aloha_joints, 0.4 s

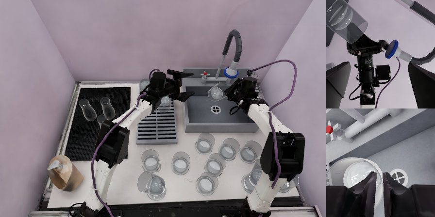R joints -2 111 85 -5 0 32, 556 -297 166, 86 -1 -51, -28 -84 -46, 9. L joints -28 134 113 7 26 -111, 537 -93 246, 57 -80 -21, 47 10 87, 85. Camera -85 46 934, 57 -1 -82, 0 -100 1
[-0.487, 2.331, 1.974, 0.123, 0.459, -1.933, 1.00, -0.027, 1.934, 1.490, -0.088, -0.005, 0.553, 0.10]

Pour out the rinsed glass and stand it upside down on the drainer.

[-0.487, 2.331, 1.974, 0.123, 0.459, -1.933, 1.00, -0.026, 1.856, 1.255, 0.240, -0.153, 0.794, 0.00]
